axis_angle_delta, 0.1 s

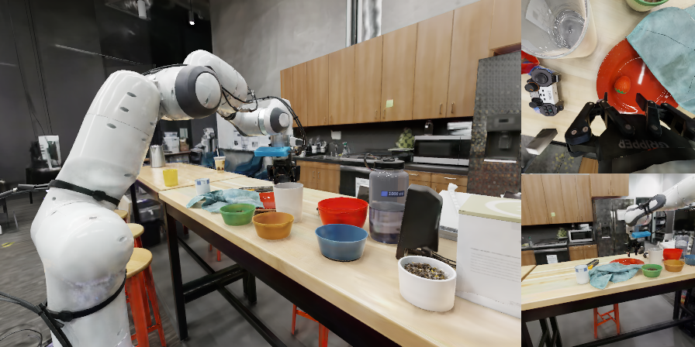R 690 -40 69, -1 0 -100, 11 99 0, 66. Camera -179 -478 294, 84 52 -16, 52 -85 -6

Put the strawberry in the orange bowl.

position: 0.0 0.0 0.0; rotation: -0.17 -0.28 -0.95 1.0; gripper: 6.6
